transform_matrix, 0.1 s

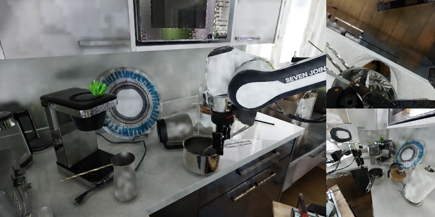R 377 -94 181, -10 -19 -98, 11 97 -20, 87. Camera 321 526 559, 40 -84 -37, -90 -43 -1
matrix: -0.989 0.107 -0.102 0.377 0.125 0.975 -0.186 -0.094 0.080 -0.197 -0.977 0.181; gripper: 0.087

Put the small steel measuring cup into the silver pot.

matrix: -0.987 0.152 -0.058 0.393 0.160 0.972 -0.174 -0.137 0.030 -0.180 -0.983 0.211
